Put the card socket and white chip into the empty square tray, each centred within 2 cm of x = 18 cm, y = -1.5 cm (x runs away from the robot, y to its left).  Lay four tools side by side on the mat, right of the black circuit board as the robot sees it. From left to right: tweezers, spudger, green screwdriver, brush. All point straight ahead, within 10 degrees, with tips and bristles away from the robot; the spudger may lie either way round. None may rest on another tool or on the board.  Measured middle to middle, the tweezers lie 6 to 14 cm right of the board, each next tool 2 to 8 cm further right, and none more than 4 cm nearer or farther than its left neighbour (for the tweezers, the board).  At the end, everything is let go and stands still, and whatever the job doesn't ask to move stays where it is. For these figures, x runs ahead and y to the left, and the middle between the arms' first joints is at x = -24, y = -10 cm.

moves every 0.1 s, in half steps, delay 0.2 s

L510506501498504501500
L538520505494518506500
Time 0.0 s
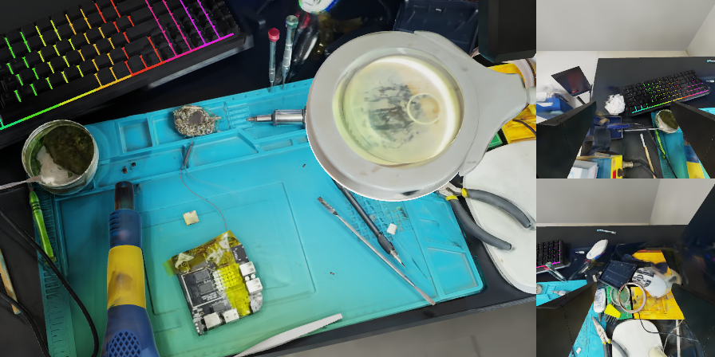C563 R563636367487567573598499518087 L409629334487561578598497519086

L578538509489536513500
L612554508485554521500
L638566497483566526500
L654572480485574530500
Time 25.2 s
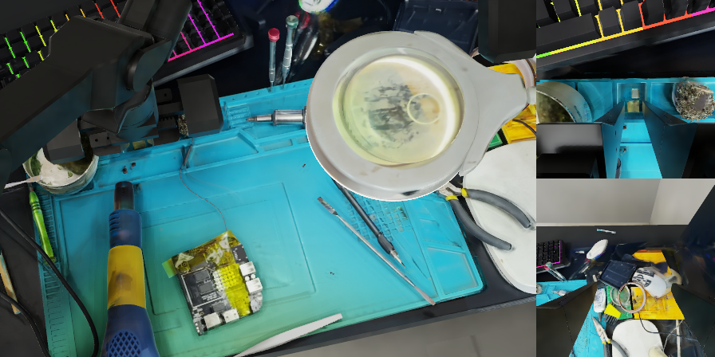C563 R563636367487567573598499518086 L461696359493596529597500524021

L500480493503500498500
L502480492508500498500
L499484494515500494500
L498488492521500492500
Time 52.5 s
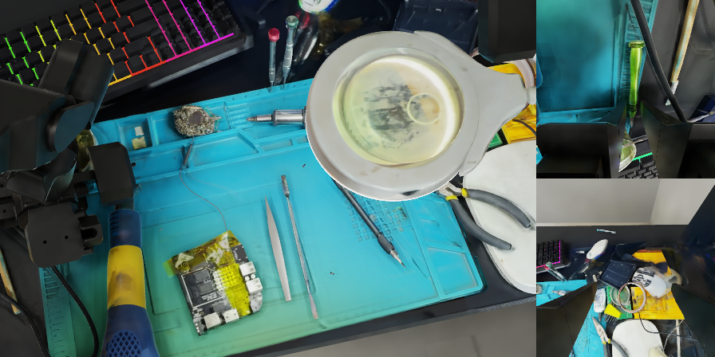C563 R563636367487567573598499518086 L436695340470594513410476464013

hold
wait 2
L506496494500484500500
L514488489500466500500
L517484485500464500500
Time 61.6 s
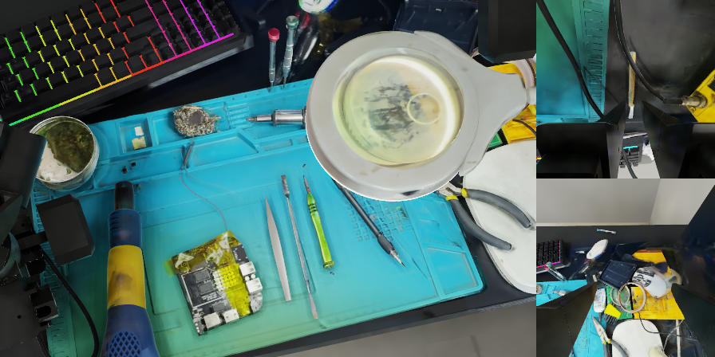C563 R563636367487567573598499518086 L430690323476593527410489458018

L497522507495502503500
L497520507
L496514505
L497512502
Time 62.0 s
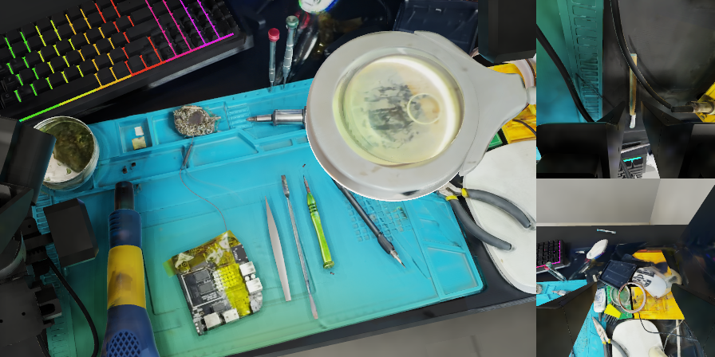C563 R563636367487567573598499518086 L429695324474594523410485460018

L498506501498500501488
L500502500498500501488
hold
hold
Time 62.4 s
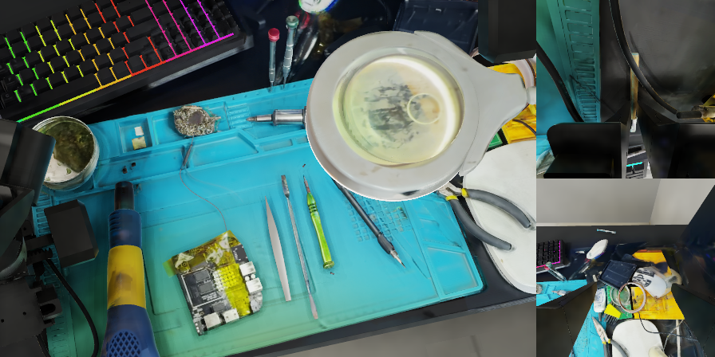C563 R563636367487567573598499518086 L429697324474594522410485460005

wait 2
L504496500501484502507
L511488498504468502500
L512482497508464505500
L514482496508468505500
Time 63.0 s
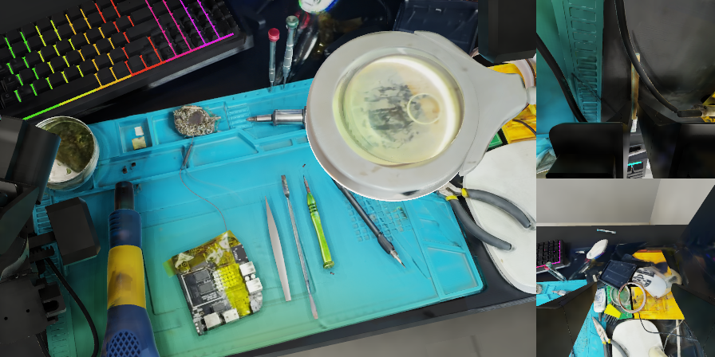C563 R563636367487567573598499518086 L430696324470593521415484451005

L510478497508484502500
L503474498509494499500
L501472497511500496500
L501472495513500495500
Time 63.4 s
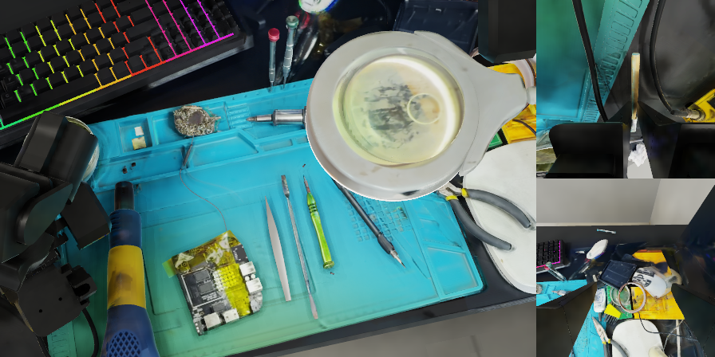C563 R563636367487567573598499518086 L432692324466592520423485438005

L501476490518500494500
L504476491521500492500
L504478488524500490500
L504476488528500488500
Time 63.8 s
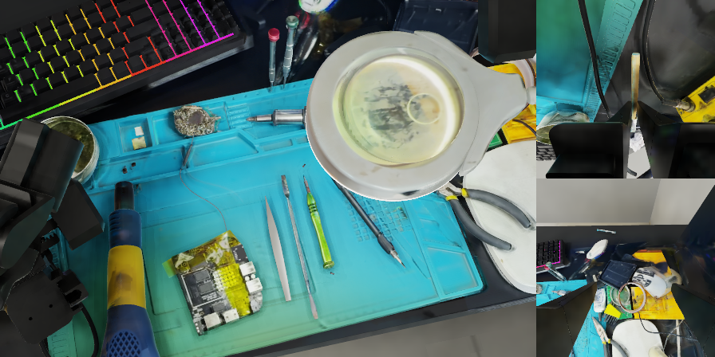C563 R563636367487567573598499518086 L432687322469590530422494438005

L502480485531498486500
L504480484533500485500
L503488489521500492500
L502496496508500498500
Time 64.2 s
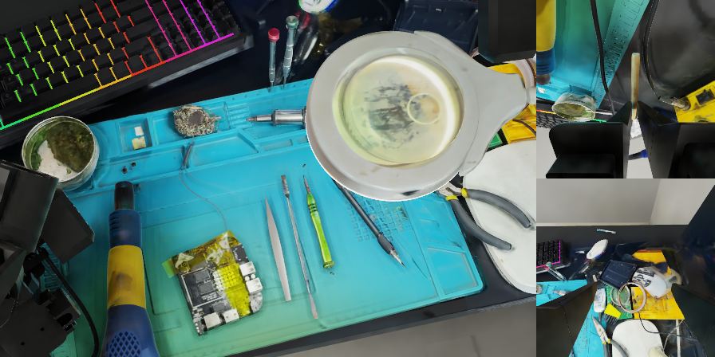C563 R563636367487567573598499518086 L432682319476585547423512438005

hold
hold
hold
hold
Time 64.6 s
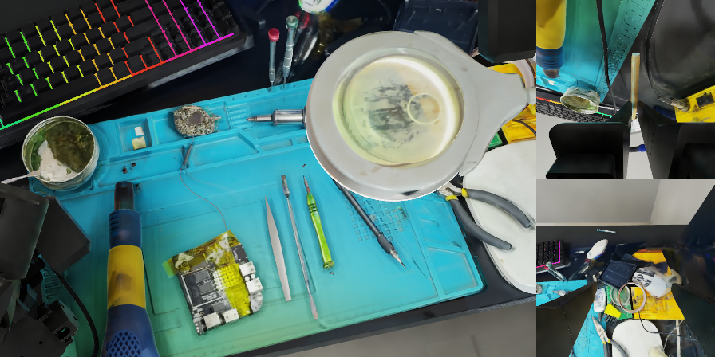C563 R563636367487567573598499518086 L433681318478582553423518439005

L509498507502502499500
L534494526504504495500
L573490547507508489500
L610488563513510483500
L644490570514512477500
L674498566515516475500
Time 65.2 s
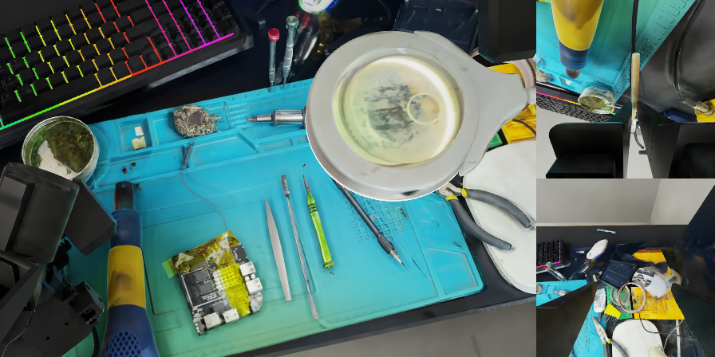C563 R563636367487567573598499518086 L445680326485581557422526444005

L696508551513518471500
L710520531510518471500
L706528510508516470500
L693534487506516471500
